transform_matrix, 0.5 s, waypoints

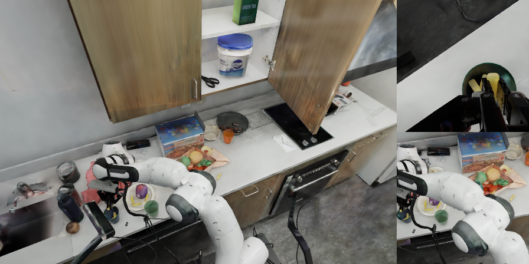R 508 452 142, -39 30 -87, 55 84 4, 11. Camera -202 247 1251, 66 -26 -70, -36 -93 0
matrix: -0.743 0.547 -0.387 0.508 0.460 0.836 0.299 0.452 0.487 0.044 -0.872 0.142; gripper: 0.011

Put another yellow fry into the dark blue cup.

matrix: -0.705 0.576 -0.413 0.504 0.497 0.818 0.291 0.462 0.506 0.000 -0.863 0.136; gripper: 0.000
